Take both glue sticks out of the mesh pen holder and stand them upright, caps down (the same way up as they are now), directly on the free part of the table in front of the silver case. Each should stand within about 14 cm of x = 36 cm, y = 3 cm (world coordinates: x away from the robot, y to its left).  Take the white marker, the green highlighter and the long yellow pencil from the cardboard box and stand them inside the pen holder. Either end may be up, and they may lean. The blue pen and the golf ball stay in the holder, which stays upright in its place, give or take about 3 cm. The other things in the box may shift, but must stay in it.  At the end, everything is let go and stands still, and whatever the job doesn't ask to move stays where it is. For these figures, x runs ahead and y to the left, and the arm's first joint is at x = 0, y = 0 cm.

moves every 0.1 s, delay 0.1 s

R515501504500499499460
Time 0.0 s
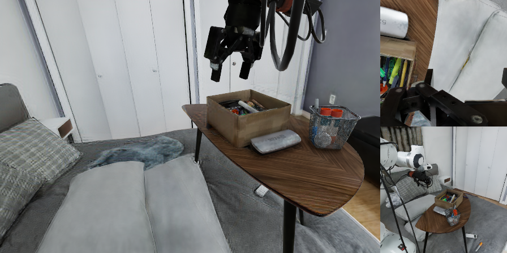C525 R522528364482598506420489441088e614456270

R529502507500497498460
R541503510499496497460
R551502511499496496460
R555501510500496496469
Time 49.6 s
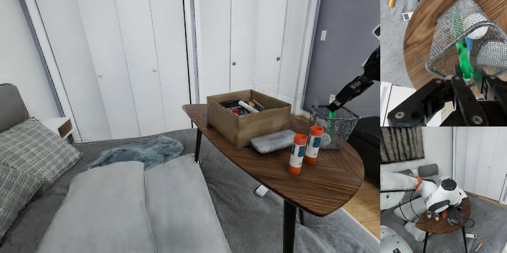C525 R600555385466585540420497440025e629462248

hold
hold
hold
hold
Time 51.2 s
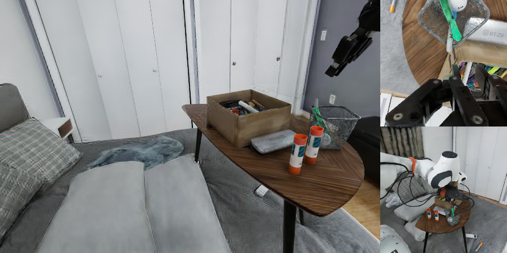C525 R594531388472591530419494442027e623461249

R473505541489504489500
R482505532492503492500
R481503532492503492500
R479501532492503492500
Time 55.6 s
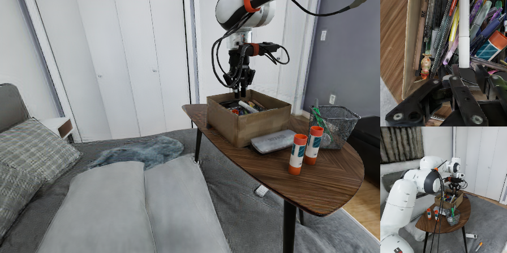C525 R546559436505599491412500452027e592482333

R502498497
R502499498
hold
hold
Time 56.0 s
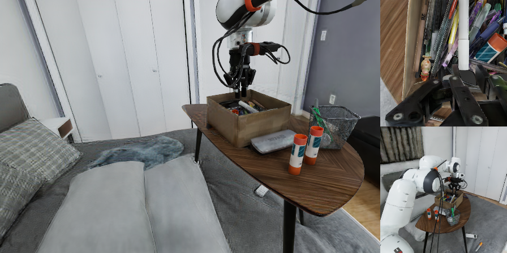C525 R546558435505599491412500452027e592481333

hold
hold
hold
hold
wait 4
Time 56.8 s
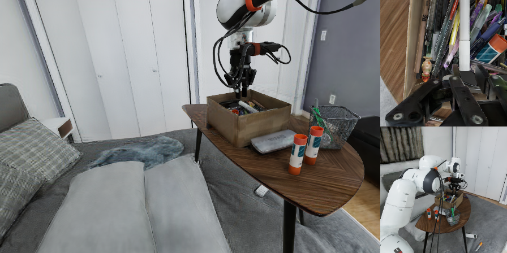C525 R547559435505599491412500452027e593481332

R500508499
R500516498
R501520497
R501521496
R502516497
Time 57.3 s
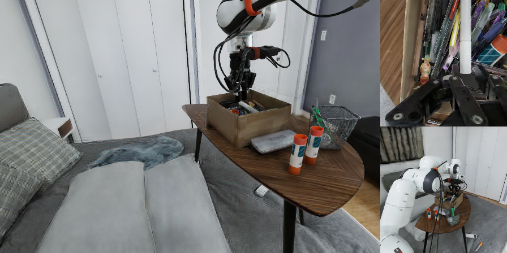C525 R547562435505599491412500452027e593481332

R501511498
R501505499
R501502499
hold
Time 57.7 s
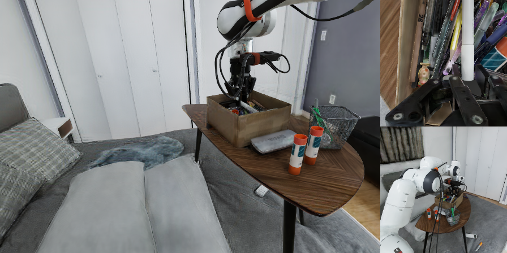C525 R547566435505599491412500452027e593481332

hold
R501500499500501500472
R501500499500501500472
R500500499500501500475
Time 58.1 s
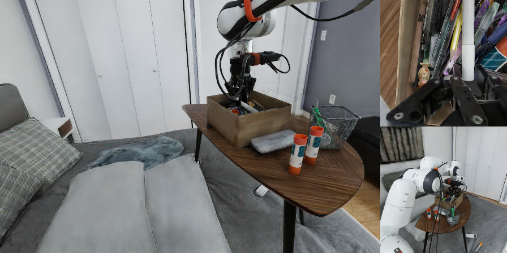C525 R547566435505599491412500452021e593481332

R500500499500500500484
R500500499500500500484
R500500499500500500484
hold
hold
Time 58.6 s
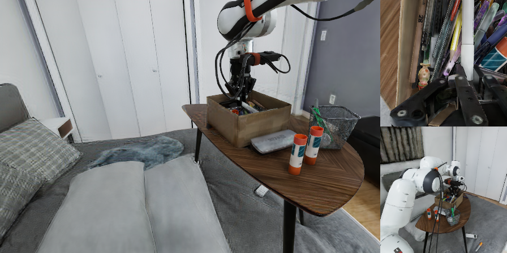C525 R547566435505599491412500452016e593480332

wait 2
R500487500
R500474500
R501462499500500501490
R502454497501499502490
R505449494504498507490
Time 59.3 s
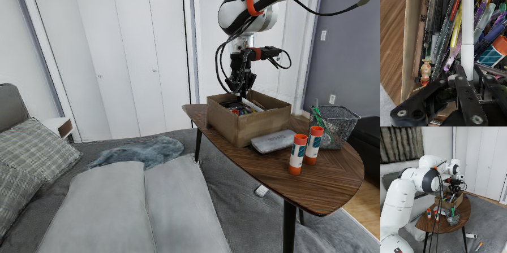C525 R547560435504600493412500453016e594479330

R508448490507496511490
R510448486510493516490
R511449483512492518490
R508465483509494513490
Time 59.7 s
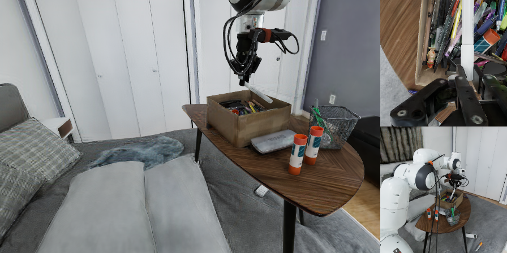C525 R549545436494600502413496451016e598471323

R504482484505495508490
R498496488501496504490
R494503493500496503490
R493504498500497503490
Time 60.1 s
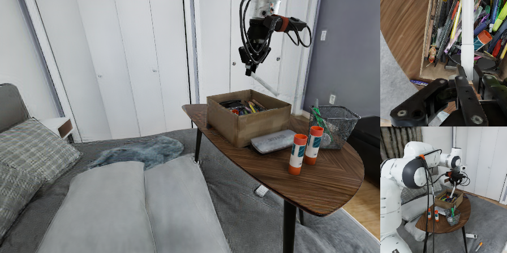C525 R553537432487599508415493448015e603465313

R493502500500497503490
R495499500500498502490
R497497501
R499497501
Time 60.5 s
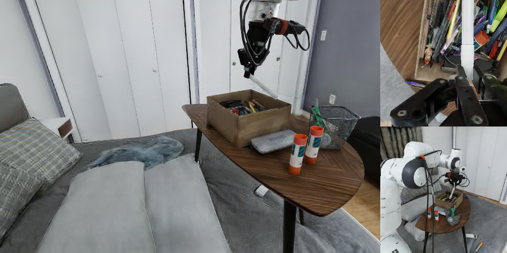C525 R551539431485599508416492447015e603464313

R499498501
R500498501
R500498501
hold
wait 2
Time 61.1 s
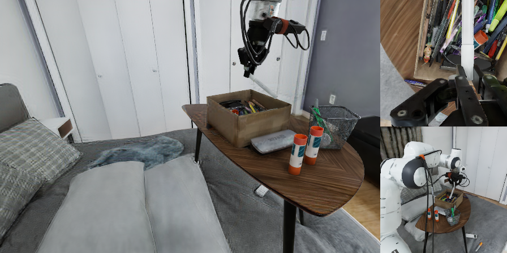C525 R551538431485599508416491446015e603464313

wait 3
R511490490504498505490
R522480479509496511490
R534471468514495516490
R543466458516494517490
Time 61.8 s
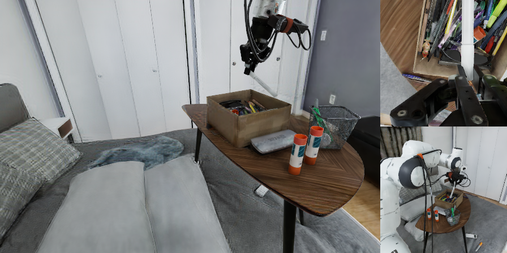C525 R552534431477597512419488443015e605462308

R547466450517494517490
R547469448518495517490
R543476450517495516490
R540482452516496515490
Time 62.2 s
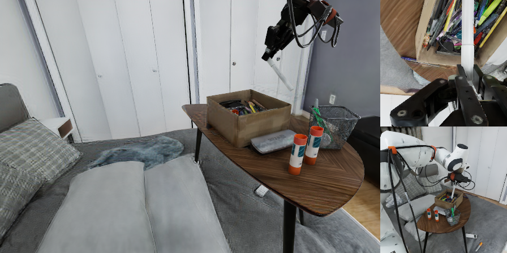C525 R564522422458587525426482436015e611456288

R532489460513496512490
R531493463512497511490
R530493464512496512490
R529494466512496512490
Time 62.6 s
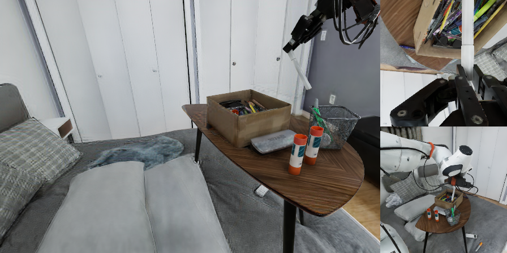C525 R575516411445577533431481430015e616456270

R531494465512496513490
R531495463512496513490
R529496462511495513490
R528497460511494514490
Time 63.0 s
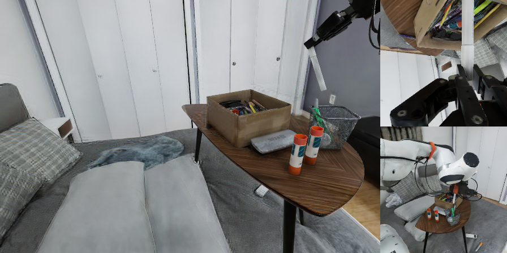C525 R586513404436565540435482426015e621458259

R528498459512493515490
R523499462511493514490
R516514468508494512490
R509528473505495509490
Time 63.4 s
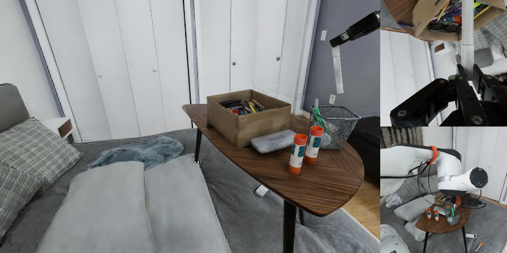C525 R597513395427552545440483421015e627461249

R501529480503496506490
R496536485501497504490
R495540490501497503490
R495538493
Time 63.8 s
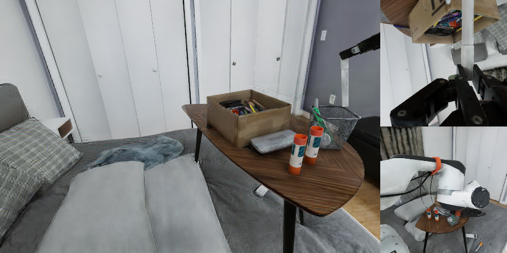C525 R600521390423546544443483419015e629463246

R497543496
R498545499
R498544500
R498534501
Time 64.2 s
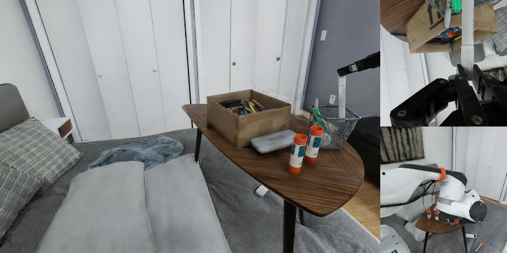C525 R600532387422545544445483419015e631463247

R498529502
R498525502
R498524502
R499523501
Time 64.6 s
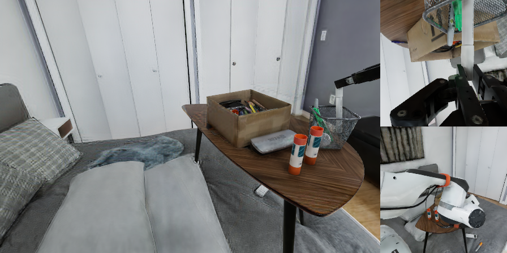C525 R600539387422545544445483418015e632462251

R499522501
R499520501
R498519501
R498518501
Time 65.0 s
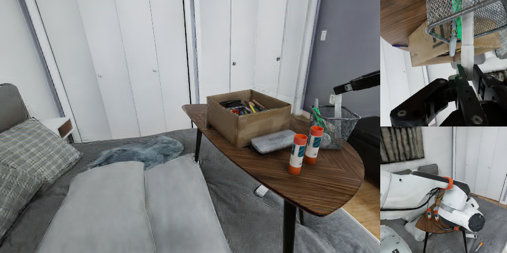C525 R600543387422545544445483418015e632461253

R498518501
R498515501
R498512501
R498510501
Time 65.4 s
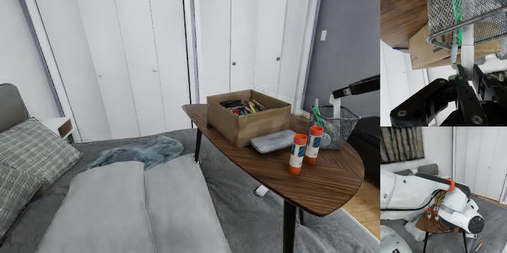C525 R600546387422545544445483418015e633461255

R498508501
R498507501
R499505500
R500502500
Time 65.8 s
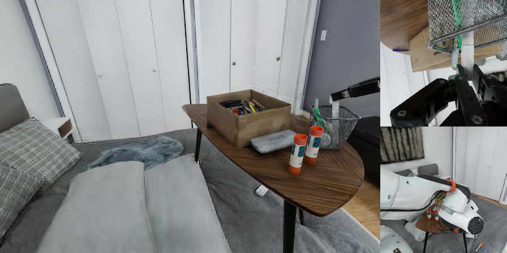C525 R599547388422545543445483418015e634461256

hold
hold
hold
R500499500500500500514
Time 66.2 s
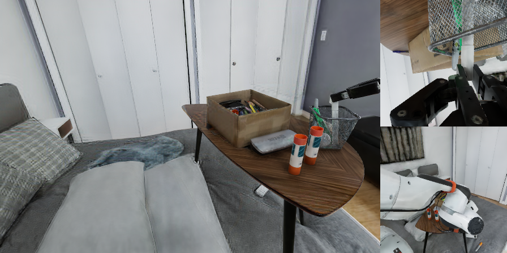C525 R599548388422545543445483418015e634461256

R500499500500500500512
R500499500500500500512
R500499500500500500506
hold
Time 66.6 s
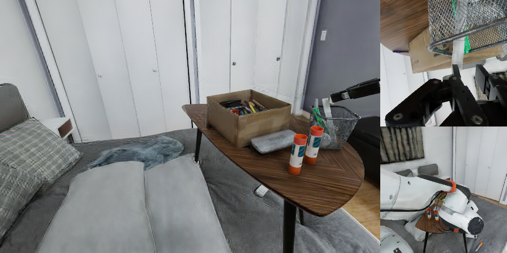C525 R599548388422545543445483418027e634461256

hold
hold
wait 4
R505479497494502496500
R510458495488504492500
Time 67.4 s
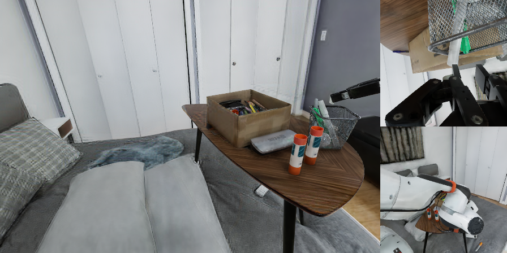C525 R599548388422545543445482419027e633461255

R501450498483506488489
R490449501480508486489
R475469505480507487491
R466489510479506488500
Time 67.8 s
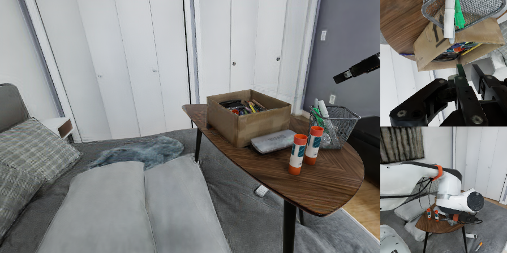C525 R598534389430559541438478425016e629462250

R465504514480506489500
R466511519480506488500
R467513523481506487500
R468512526482507487500
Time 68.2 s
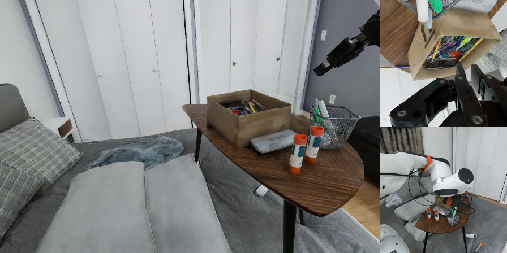C525 R585530391438571533432472432016e623460253

R467511527482507487500
R466510528481507487500
R467509527482507488500
R466510527481506488500
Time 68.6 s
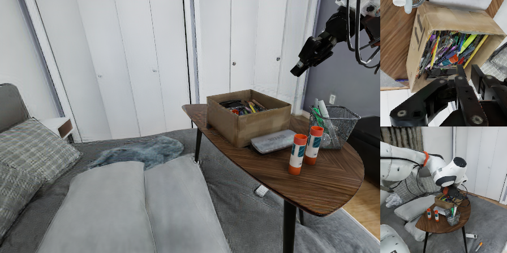C525 R573531397448581525425470441016e618457264

R466511526480506488500
R468510525480506488500
R468513526481506488500
R467514526482506489500
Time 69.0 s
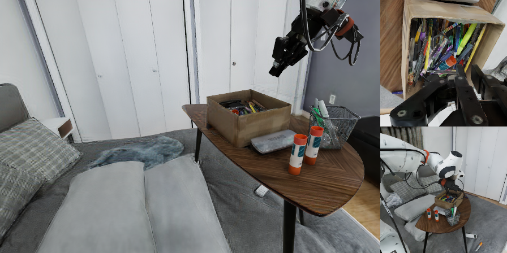C525 R561532403457589514419469449016e613455277

R466516527483506489500
R465519526484505490500
R465521526485505490500
R464523526486505491500
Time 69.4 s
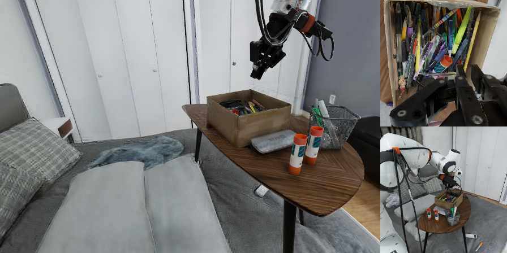C525 R549535409465594504415470457016e608457292

R474519521488504492500
R474519520489504492500
R473520520489504492500
R471520520489504491500
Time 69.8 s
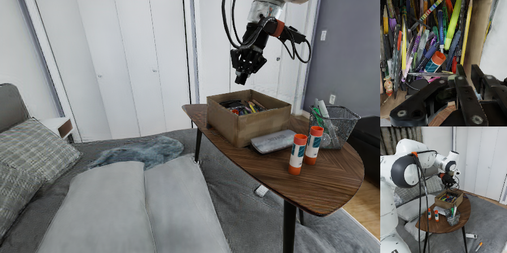C525 R539540415470595497412471462016e604462306

R475518518490503492500
R480521515491503493500
R486521512492503493500
R491521509492503493500
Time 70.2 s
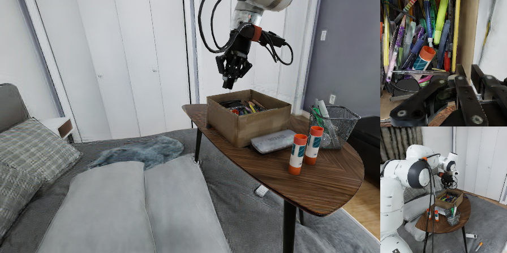C525 R529545419473596490410472466016e599467317

R494518507493503494500
R495515505494503494500
R498513504495502494500
R499512503495502494500
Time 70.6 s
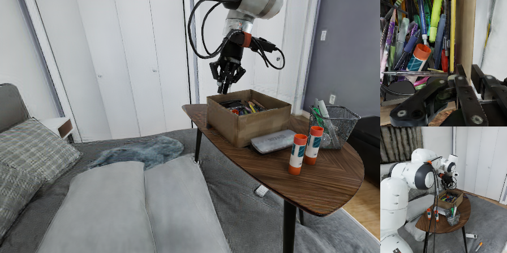C525 R526549421475596487409472468016e596472323

R499511502495502494500
R499512502495502495500
R500511502496502495500
R502509501496502495500
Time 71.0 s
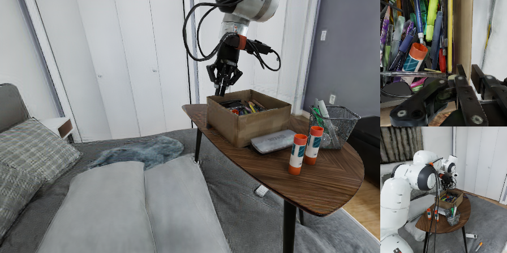C525 R524551421476596485409473469016e595474325

R504507500497502495500
R506505500497502495500
R507505499497502495500
R507505499497501495500
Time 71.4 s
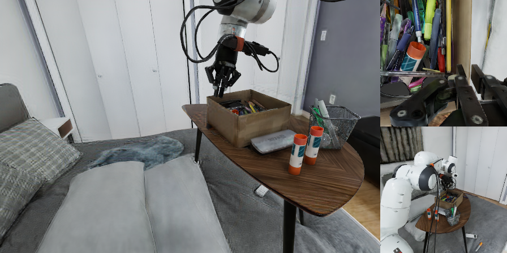C525 R523552422477596484408473470016e594475326

R507505499497501495500
R505504500498501497500
R502503501
hold
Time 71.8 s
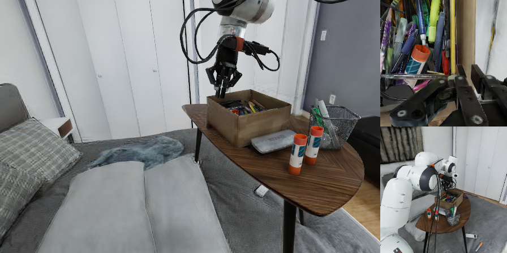C525 R524553422480596483407476471016e594476327

hold
hold
hold
hold
